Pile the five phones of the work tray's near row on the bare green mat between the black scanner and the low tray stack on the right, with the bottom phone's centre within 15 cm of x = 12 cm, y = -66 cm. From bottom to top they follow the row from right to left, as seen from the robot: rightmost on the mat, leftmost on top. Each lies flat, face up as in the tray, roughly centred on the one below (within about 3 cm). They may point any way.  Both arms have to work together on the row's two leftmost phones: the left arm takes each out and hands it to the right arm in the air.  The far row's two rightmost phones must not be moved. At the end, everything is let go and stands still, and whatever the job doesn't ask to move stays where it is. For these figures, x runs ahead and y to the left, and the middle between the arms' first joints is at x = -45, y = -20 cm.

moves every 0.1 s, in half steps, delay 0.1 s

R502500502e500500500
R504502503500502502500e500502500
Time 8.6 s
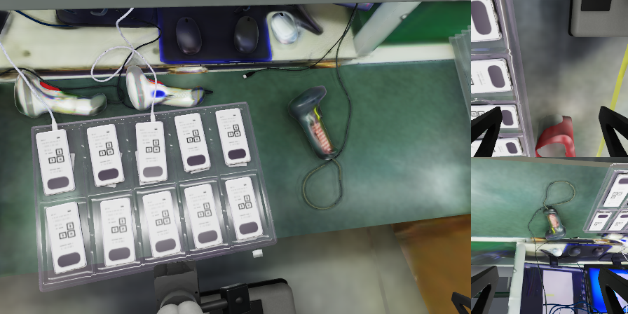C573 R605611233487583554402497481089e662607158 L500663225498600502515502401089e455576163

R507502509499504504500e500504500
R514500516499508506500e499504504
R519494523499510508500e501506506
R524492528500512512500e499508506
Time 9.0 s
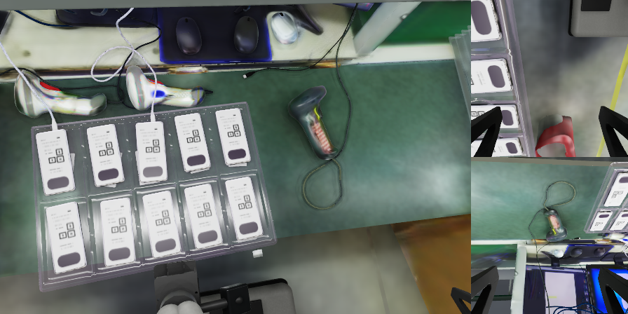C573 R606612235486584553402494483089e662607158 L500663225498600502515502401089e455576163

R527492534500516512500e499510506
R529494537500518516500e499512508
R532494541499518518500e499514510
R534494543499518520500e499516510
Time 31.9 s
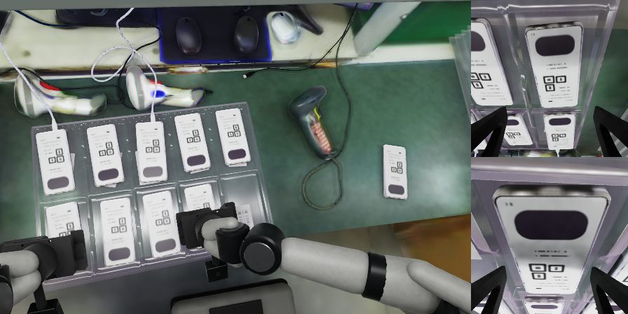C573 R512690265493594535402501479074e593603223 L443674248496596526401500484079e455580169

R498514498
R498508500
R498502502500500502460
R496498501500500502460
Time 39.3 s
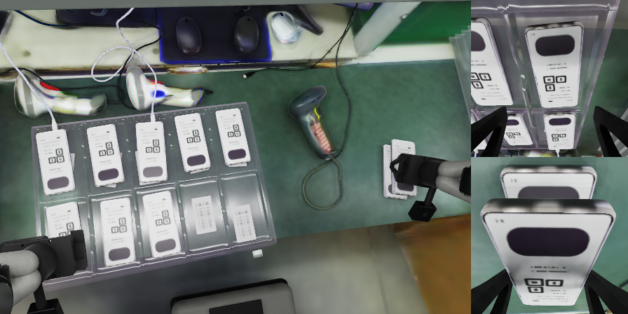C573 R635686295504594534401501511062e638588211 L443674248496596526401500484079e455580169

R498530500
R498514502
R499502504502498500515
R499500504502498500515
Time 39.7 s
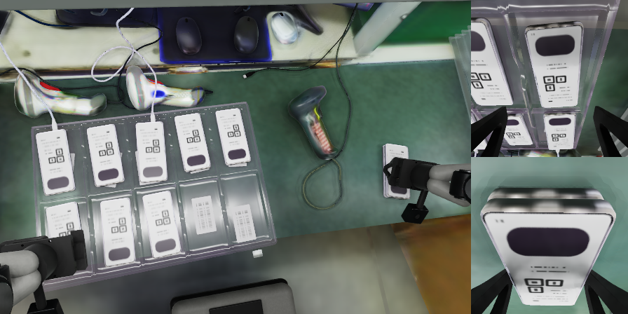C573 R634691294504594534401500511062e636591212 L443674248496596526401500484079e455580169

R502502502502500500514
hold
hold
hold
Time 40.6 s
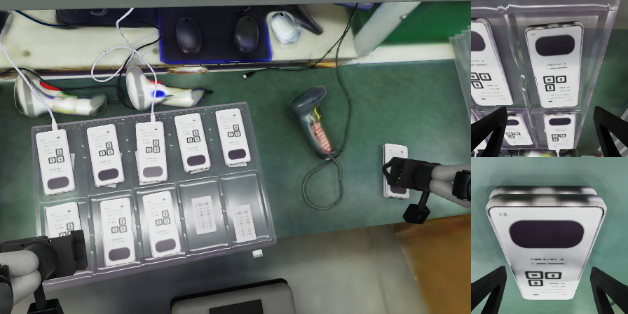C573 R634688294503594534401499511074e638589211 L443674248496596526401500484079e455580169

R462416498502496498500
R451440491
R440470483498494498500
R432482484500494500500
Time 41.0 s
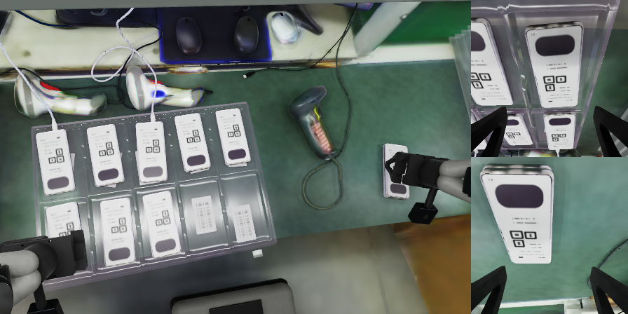C573 R626675292503594534400500509074e641580208 L443674248496596526401500484079e455580169

R431486488500494500500
R427488485
R431490486500494498500
R419492484502492500500
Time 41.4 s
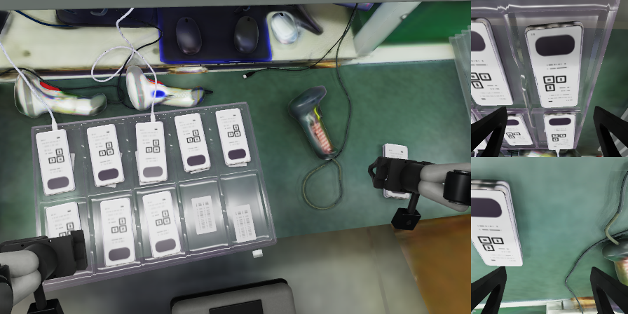C573 R614674289502594534400500507074e640579208 L443674248496596526401500484079e455580169

R419492484502494500500
R424492483500494498500
R423492485500492498500
R421492484500492500500
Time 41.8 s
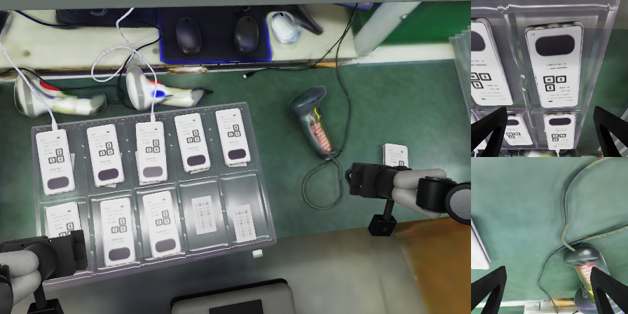C573 R599674286501594535400500503074e638579209 L443674248496596526401500484079e455580169

R422492482500494500500
R422492480500494500500
R422492480500494500500
R422494480500492498500
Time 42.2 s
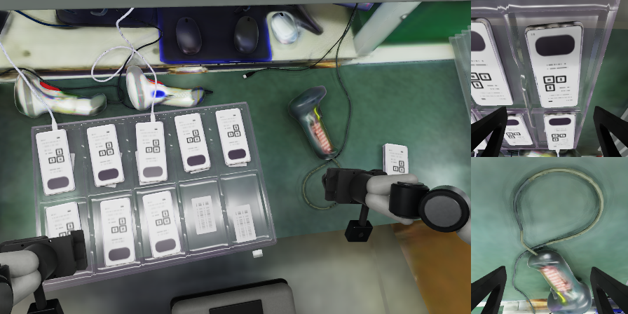C573 R585674283499594535400500500074e635580212 L443674248496596526401500484079e455580169

R422494480500492498500
R420494480500492500500
R422492480500494500500
R422494478500494500500
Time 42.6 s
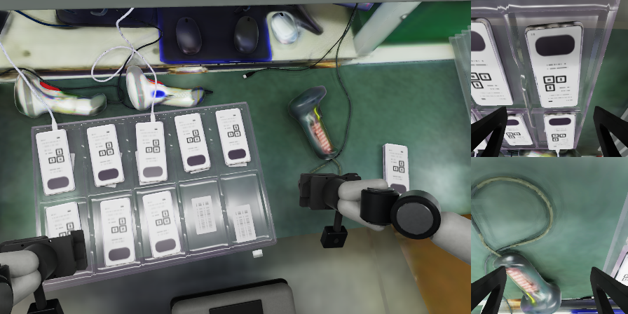C573 R571674281498594535400500496074e631582215 L443674248496596526401500484079e455580169

R423496476498492500500
R423500474498492500500
R423500476500494498500
R424498479500494500500
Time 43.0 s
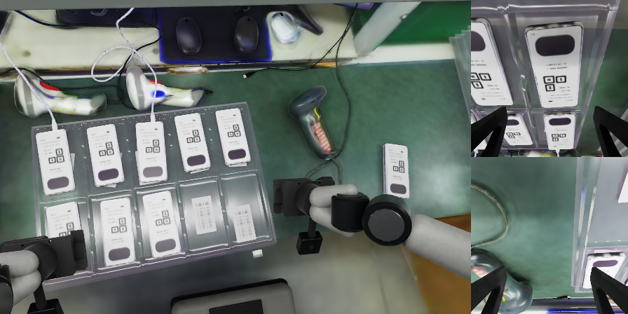C573 R557673278497593536400500492074e625584218 L443674248496596526401500484079e455580169

R423502474498494500500
R425504473496494499500
R427504475
R428502479498496500500
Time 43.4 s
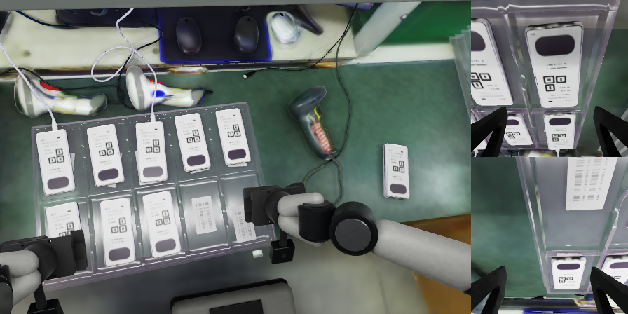C573 R542673274496594535401500488074e617587221 L443674248496596526401500484079e455580169

R426500479498494500500
R425502477
R424500479500494500500
R425502477
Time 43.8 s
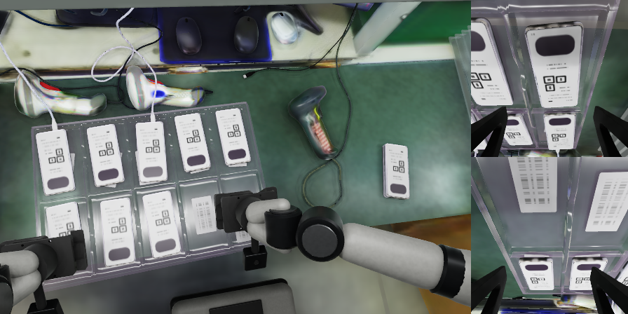C573 R528673271494594535401500484074e608590224 L443674248496596526401500484079e455580169

R428500479498494498500
R428500481
R426500479500494500500
R425502475500492500500
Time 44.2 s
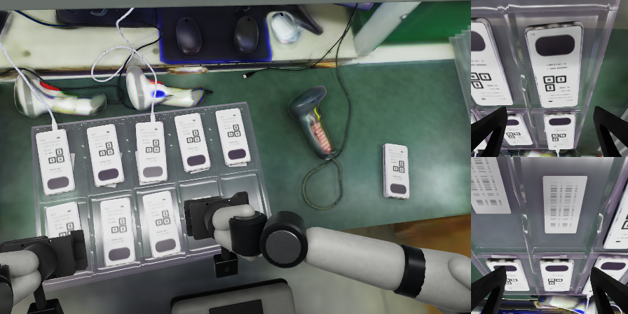C573 R514673268494594534402500482074e597594225 L443674248496596526401500484079e455580169

R427508477500494498500
R428512481500494498500
R454510483
R462514484
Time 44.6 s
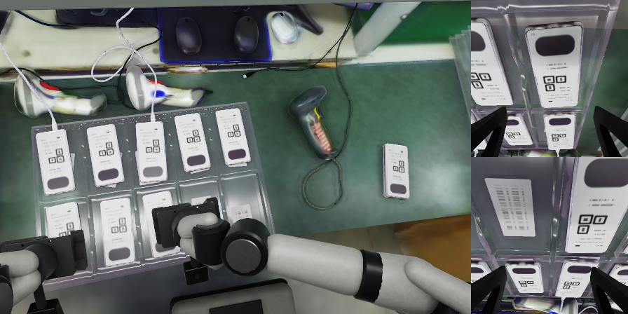C573 R500675264492594534402500479074e586597224 L443674248496596526401500484079e455580169

R465518489
R464524486
R470512483
R477510489
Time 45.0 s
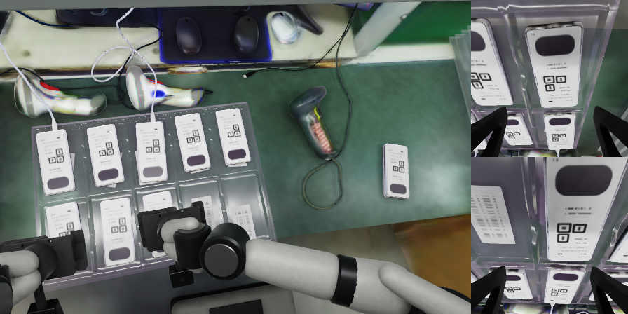C573 R494678263493594534402500479074e579600222 L443674248496596526401500484079e455580169

R483514493
R483516491500496500500
R483514489
R487510492
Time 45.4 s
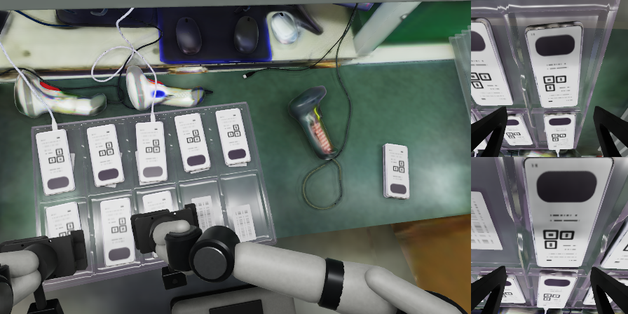C573 R491681262493594535402500479074e576601221 L443674248496596526401500484079e455580169

R491512493
R489510492
R489510492
R489508492
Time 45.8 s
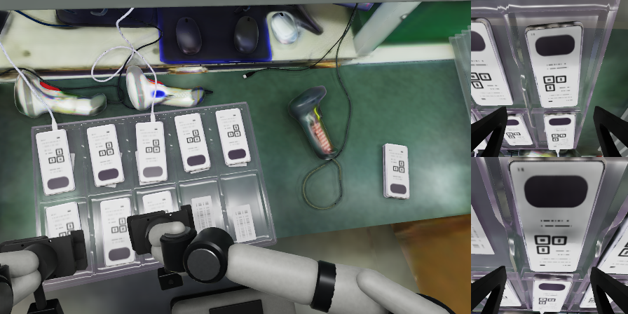C573 R489683262493594535402500479074e574602220 L443674248496596526401500484079e455580169

R493506493
R497502493
R499500496
hold
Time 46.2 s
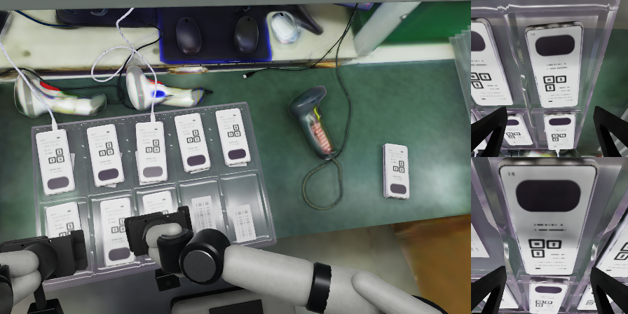C573 R489684262492594534402500478074e572603220 L443674248496596526401500484079e455580169

R499500496
R499500496
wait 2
R501510494
R501518492500502500500
R501522492
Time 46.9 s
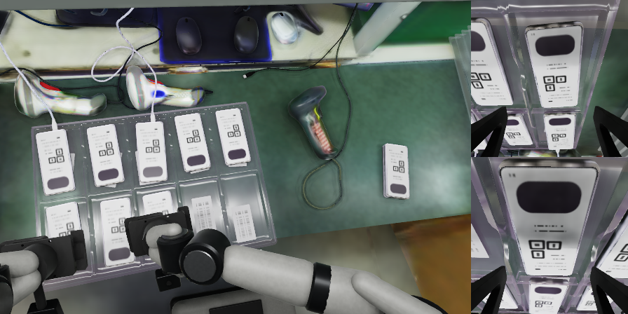C573 R489684261492594534402500478074e572603220 L443674248496596526401500484079e455580169

R499522494
R500522500
R502524500
R502522498
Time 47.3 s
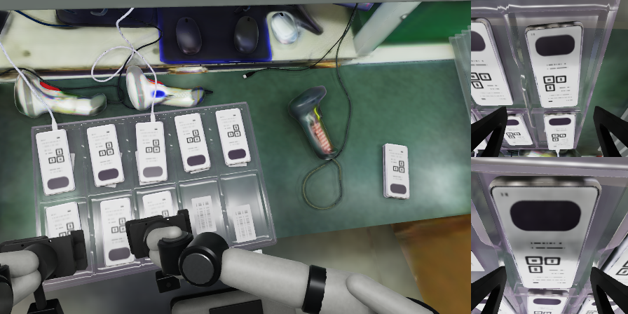C573 R488688260492594534402500478074e571605219 L443674248496596526401500484079e455580169

R500522498
R500516500
R500510500
R498504500500500500460
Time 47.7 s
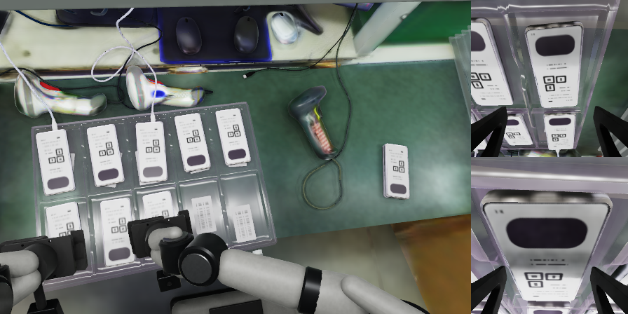C573 R489691260492594534402500478074e570606218 L443674248496596526401500484079e455580169

R498502500500500500460
R500502500500500500460
R500502498500500500460
R500502500500500500460
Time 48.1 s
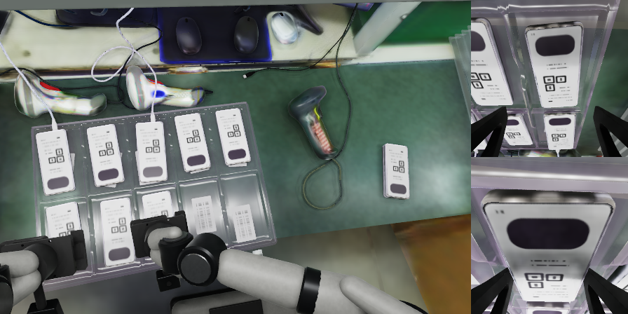C573 R488692260492594534402500478062e570606218 L443674248496596526401500484079e455580169

R499480506
R498458514
R506434513
R513414520
R515430518
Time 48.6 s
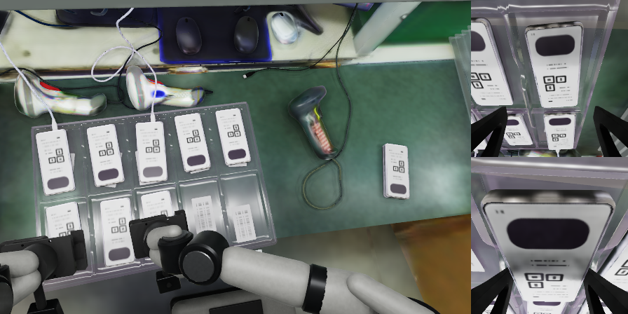C573 R489685260492594532403499477062e573604220 L443674248496596526401500484079e455580169

R537448524502506498490
R555454522502506498490
R569460528504508499490
R578474534505508497490
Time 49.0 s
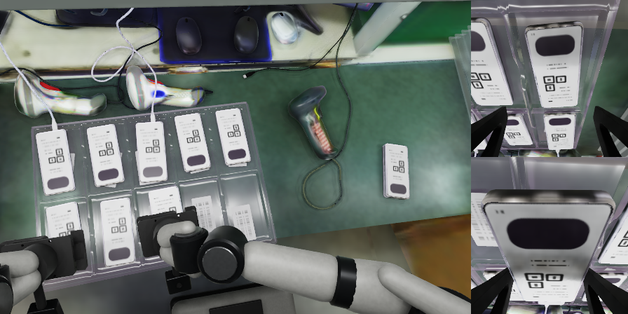C573 R495676261492594533402499479062e581599223 L443674248496596526401500484079e455580169

R580486530503508496490 L512504504
R581492528502508498490 L525510510
R577490526502506500490 L542516516
R575488525502506500490 L556520520
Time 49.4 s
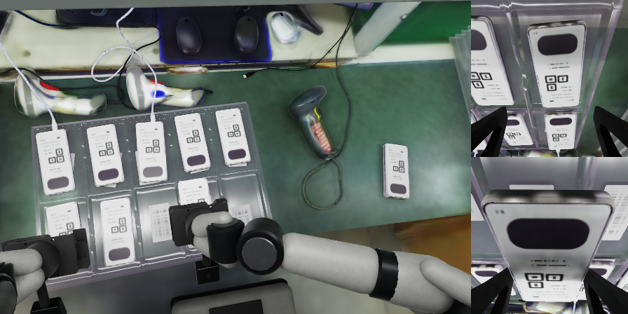C573 R509675266494594533401500483062e594596225 L445675249495596526401499483079e455580169

R575486525502506498490 L558524519
R573486525502506500490 L554524518
R573486525502506500490 L554524518
R575488525502508500490 L556524518
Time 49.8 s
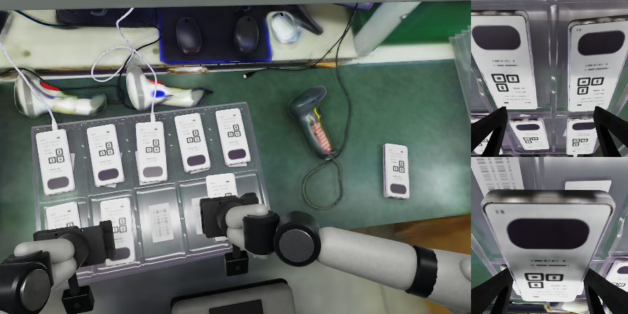C573 R523675269495594534401500486062e604593224 L455679253495596527401499483079e456583172

R575488525502506500490 L556524518
R573486523502506500490 L556524518
R573486523502506500490 L537516512
R572486521502504500490 L518506505
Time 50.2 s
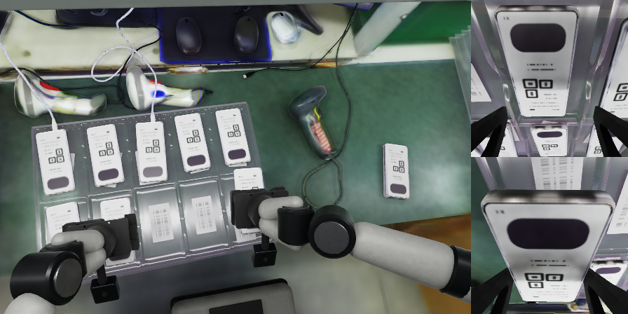C573 R538675273497594534400500490062e614590222 L464683257495596527401500484079e457586175

R574486521500504498490
R575486523502506498490
R573484523502506500490
R572486521
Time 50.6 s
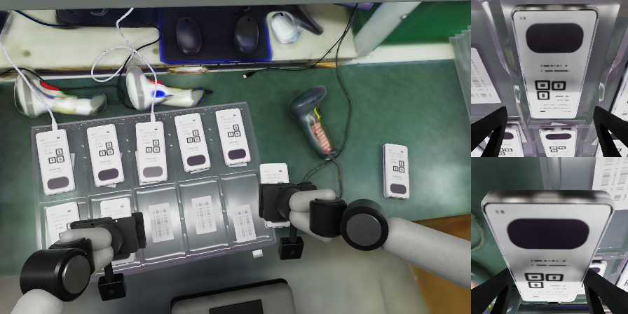C573 R552675276498594534400500494062e622587220 L466683257496596527401501484079e458587176

R573484523502504498490
R573484525504506499490
R573484525504506499490
R573484523
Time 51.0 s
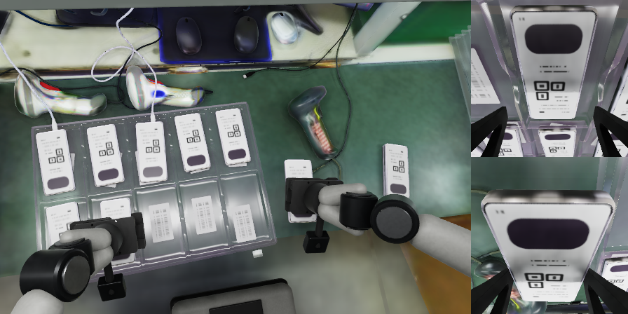C573 R566675279499594533400500498062e628584216 L466683257496596527401500484079e458587176

R575484525502504500490
R577484528504506501490
R582484530504508499490
R581484528505506497490
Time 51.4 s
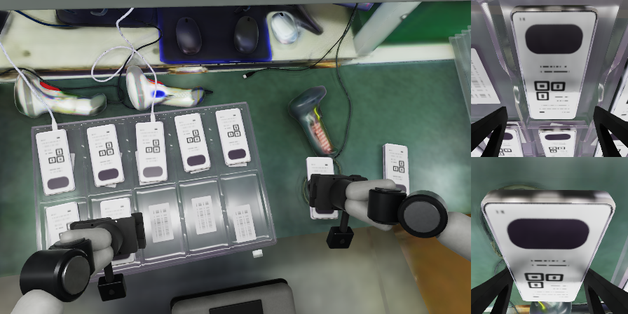C573 R579676281499595533400499500062e633582213 L466683257496596527401500484079e458587176

R577482528504506499490
R574480529504506499490
R576480532504506499490
R576480534504506499490
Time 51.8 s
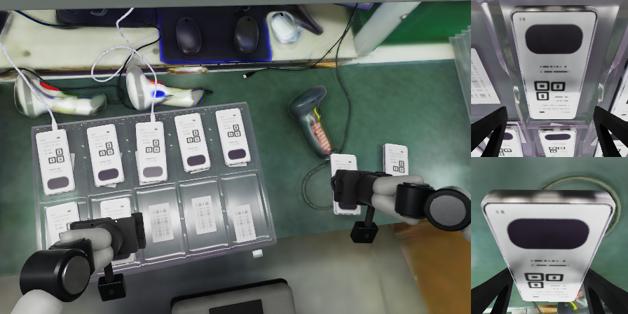C573 R593676283501595532400500503062e637580210 L466683257496596527401500484079e458587176

R576480530504506501490
R577484528504506501490
R577486526502508500490
R577488526502508498490
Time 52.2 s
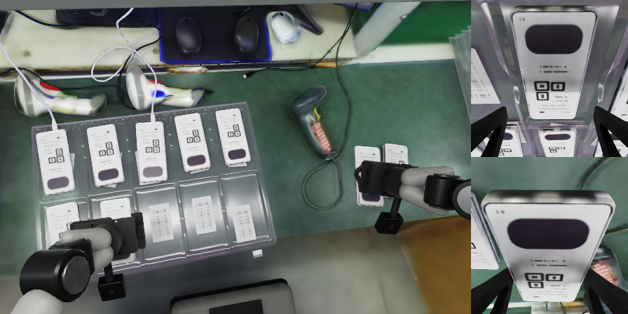C573 R607674288502594534400500506062e639579208 L466683257496596527401500484079e458587176

R576496521
R574500519502504500490
R568506518
R558508517502506500490
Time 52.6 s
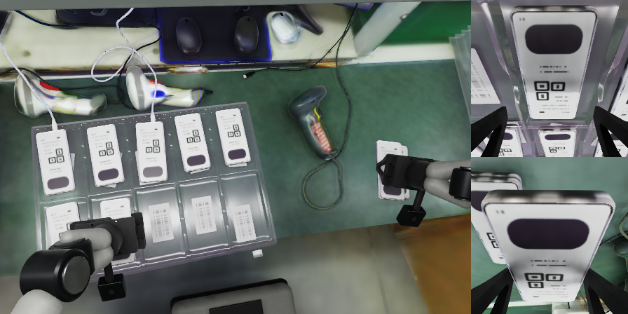C573 R621675292503594534400500508062e640580208 L466683257496596527401500484079e458587176

R543510512
R521504507
R513504510
R510502512
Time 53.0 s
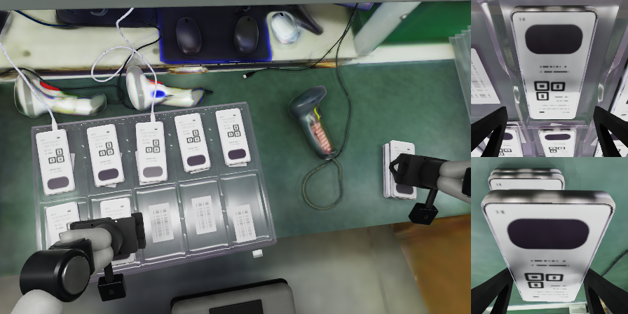C573 R629678293504594534401501511062e640582208 L466683257496596527401500484079e458587176

R515504510
R513504508
R509502509
R507500509
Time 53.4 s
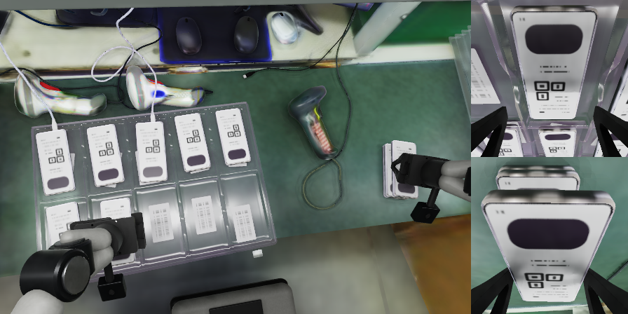C573 R632680294504594534401501511062e640583209 L466683257496596527401500484079e458587176

R507498509
R509498509
R509498509
R503496507
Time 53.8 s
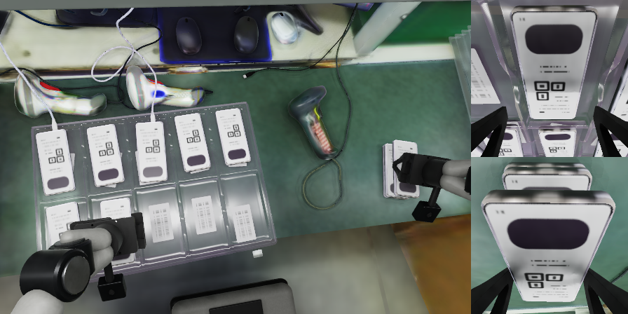C573 R634681294504594534401501511062e639585210 L466683257496596527401500484079e458587176

R499496506
R499492506
R499492506
R499492506
R499492506
R499492506
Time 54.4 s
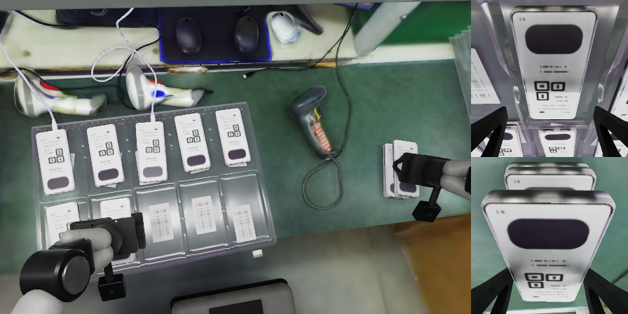C573 R634681294504594534401500511062e639585210 L466683257496596527401500484079e458587176

R499494504
R499496504
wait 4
R502504500 L500504498
R500508500 L500510498
R498508500 L499512496
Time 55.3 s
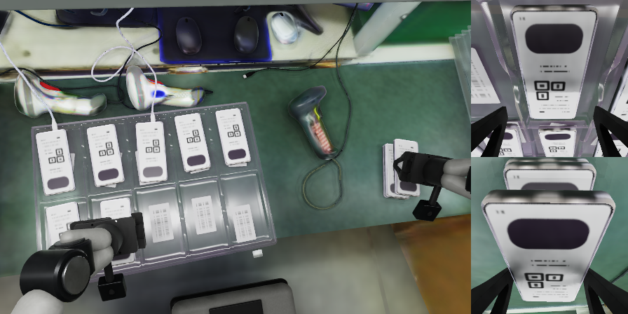C573 R635681295504594535401500511062e639585210 L466683257496596527401500484079e458587176

R498512500 L501516494
R498514500 L499518494
R500514500 L499518496
R498514500 L498518498
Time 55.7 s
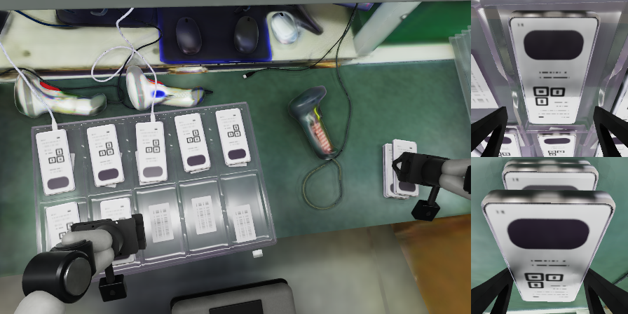C573 R634682295504594534401501511062e638586211 L466685256496596527401500483079e458588176

R498512500 L498518498
R500514500500498500490 L500518498
R500512502 L500516498
R500514500 L500516498
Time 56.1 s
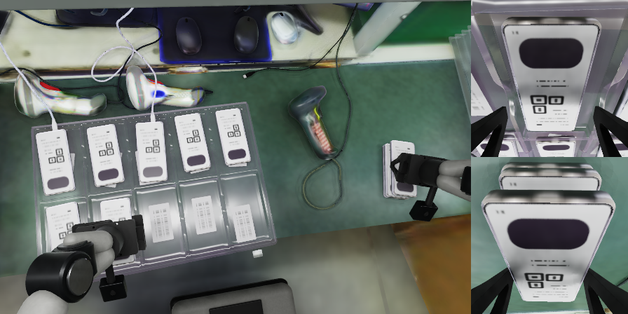C573 R635684295504594534401501510062e638587211 L466688256495596527401500483079e458589176

R496514497 L500516500
R498514498 L500518500
R500514500 L500518500
R500512502 L502516500
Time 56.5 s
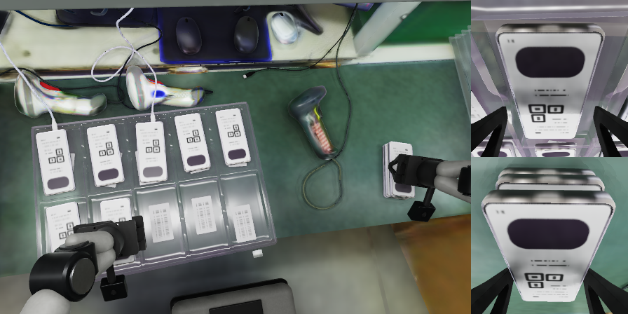C573 R634686295504594534400501510062e637588211 L466690256495596527401500483079e458591177

R498510502 L502510500
R498506500 L500506500
L498504502
hold
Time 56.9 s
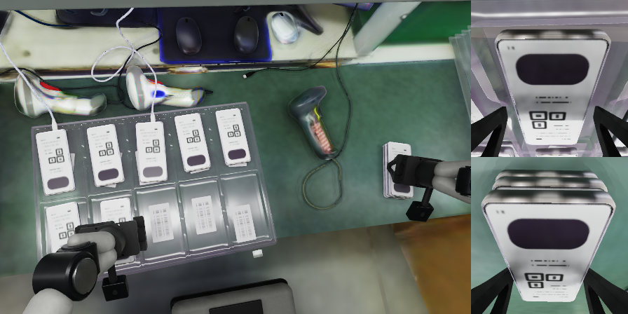C573 R634687295504594534400501510062e637589212 L466691256495596526401500483079e458592177

hold
hold
hold
hold
hold
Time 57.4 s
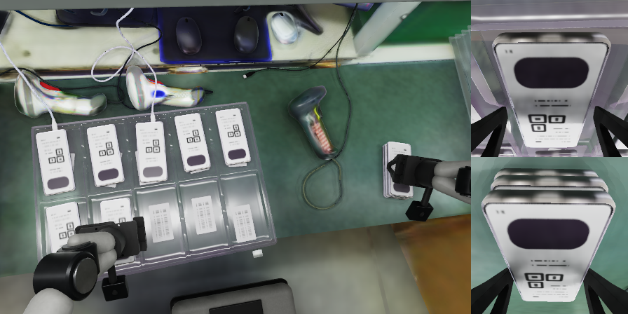C573 R634687295504594534400500510062e637589212 L466692256496596526401500484079e458592177

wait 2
R500502500
R500504500 L502500500
R498504500500500500515 L502500500498500500460
R500500500500500500515 L502500500498500500460
R500498502500500500514 L500500498498500500460
L500498498498500500460
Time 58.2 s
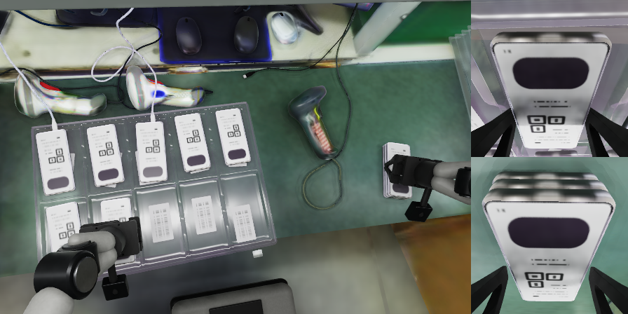C573 R634688295504594534400500510073e637590212 L466692256496596526401500483062e459592178

L500498498500500500460
L500498498500500500460
hold
R500478500 L500476500
R500456500 L500456498
